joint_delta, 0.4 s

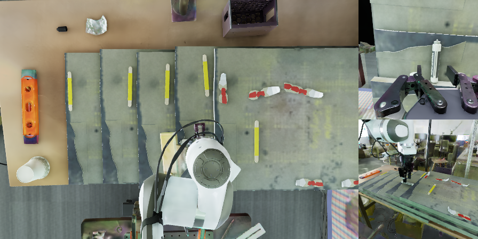R joints 7 3 -14 -139 0 141 78, 482 -60 131, -3 0 -100, 100 8 -3, 54. Camera 614 9 1046, -6 -1 -100, 2 -100 1

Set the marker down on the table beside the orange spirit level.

R500512501506507517501501
